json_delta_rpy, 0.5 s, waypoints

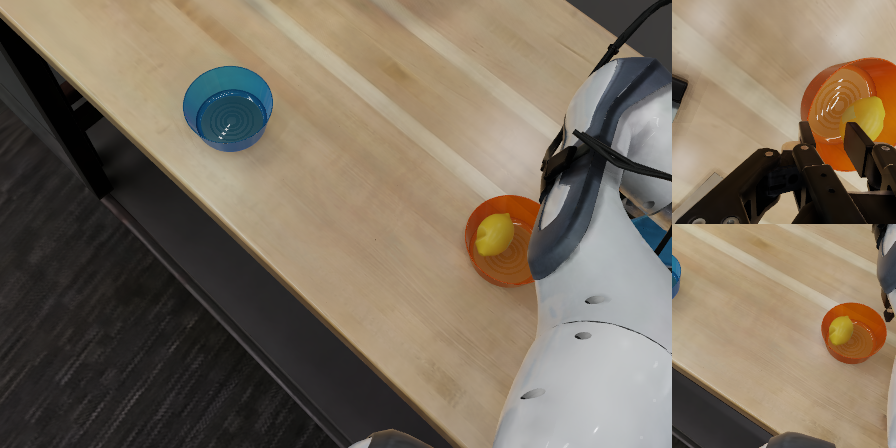R 676 50 104, -18 21 -96, -56 78 28, 30. Camera 204 39 1002, 31 25 -92, 62 -78 0

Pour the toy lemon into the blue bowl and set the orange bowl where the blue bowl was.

{"arm": {"position": {"x": 11.9, "y": 0.7, "z": -5.2}, "rotation": {"roll": -0.3, "pitch": -1.2, "yaw": 1.0}}}
